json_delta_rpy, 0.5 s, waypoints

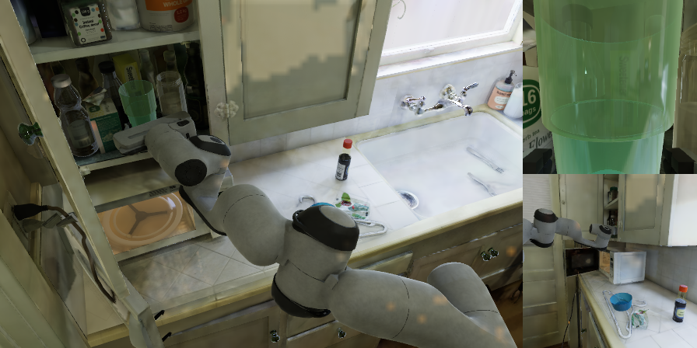R 852 218 413, 99 -9 -8, -9 -100 0, 77. Camera -38 544 1033, 57 -47 -67, -63 -77 0

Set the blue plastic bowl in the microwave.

{"arm": {"position": {"x": -114.8, "y": 1.8, "z": 16.3}, "rotation": {"roll": 1.7, "pitch": 2.8, "yaw": -3.2}, "grip": 1.00}}
